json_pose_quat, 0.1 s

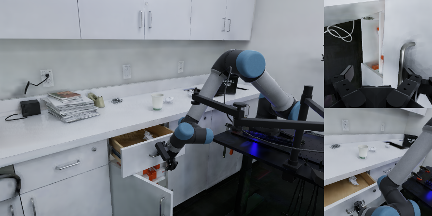R 225 643 -160, 57 -4 -82, 82 -4 57, 85. Camera -559 1314 457, 73 -62 -30, -64 -76 1
{"arm": {"position": [0.225, 0.643, -0.160], "rotation": [0.219, 0.691, 0.658, 0.203], "gripper": 0.085}}

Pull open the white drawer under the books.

{"arm": {"position": [0.206, 0.644, -0.158], "rotation": [0.219, 0.690, 0.659, 0.204]}}
